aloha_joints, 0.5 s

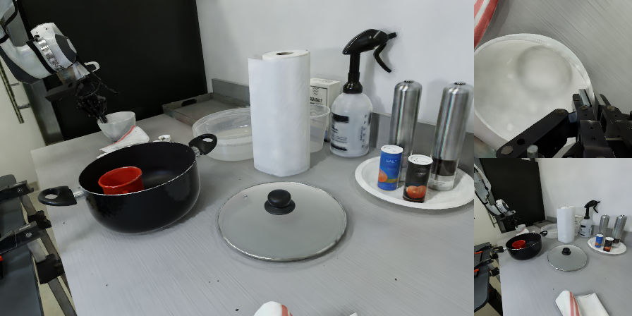R joints 42 46 5 -99 -35 149 35, 487 490 63, 26 -4 -97, -61 77 -20, 7. Camera 255 -683 384, 51 74 -43, 79 -60 -10
[0.737, 0.810, 0.085, -1.730, -0.604, 2.605, 0.615, 0.08]

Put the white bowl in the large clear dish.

[0.703, 0.678, 0.134, -1.782, -0.557, 2.529, 0.562, 0.00]
